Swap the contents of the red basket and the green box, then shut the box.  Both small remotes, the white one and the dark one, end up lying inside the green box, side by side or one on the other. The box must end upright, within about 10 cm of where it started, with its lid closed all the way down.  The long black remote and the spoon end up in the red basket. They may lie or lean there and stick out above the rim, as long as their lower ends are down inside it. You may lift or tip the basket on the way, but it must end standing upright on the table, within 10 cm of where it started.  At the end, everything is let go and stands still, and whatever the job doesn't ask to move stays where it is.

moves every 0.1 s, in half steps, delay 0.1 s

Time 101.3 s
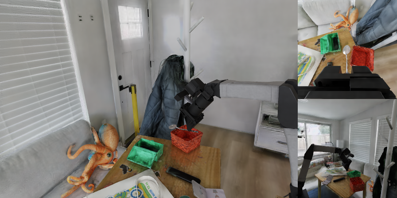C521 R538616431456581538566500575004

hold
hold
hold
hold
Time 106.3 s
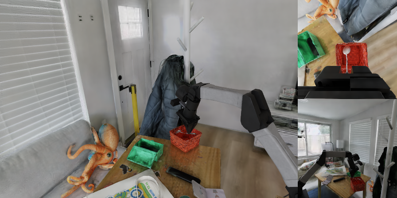C521 R542631446482593531585499553004

R486524467486498495496
R480522465488498497496
R480518461488498497496
R479516455490498497496
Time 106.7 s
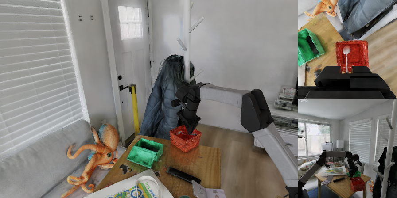C521 R542631444483594529585499552004

R483516451490498497496
R489516451490498495496
R489506455494498498496
R486490461
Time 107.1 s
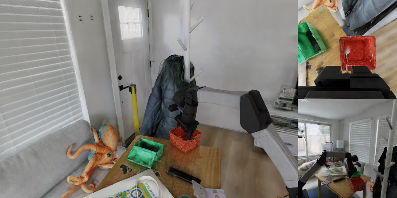C521 R540635438485596525584499554004

R485488459
R481488459
R481490459
R484492461
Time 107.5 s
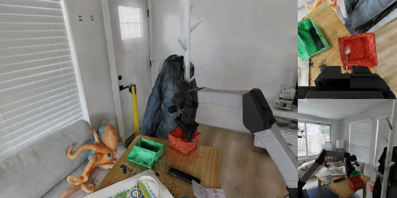C521 R538634434485596524584500554004

R486494461
R486496461
R490496471
R493496480
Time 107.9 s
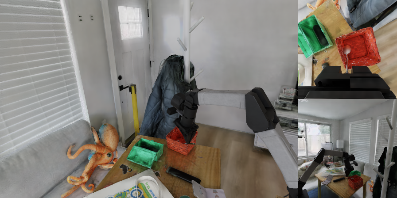C521 R537634429484596524584501554004

R497494488
R500494492
R500494492
R500494492
R500494492
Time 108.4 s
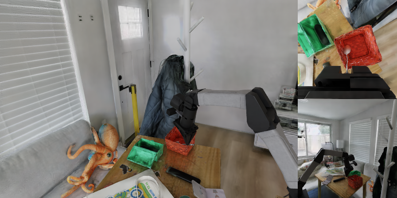C521 R536634428484596524584501554004

R500494492
R500494494
R500496496
hold
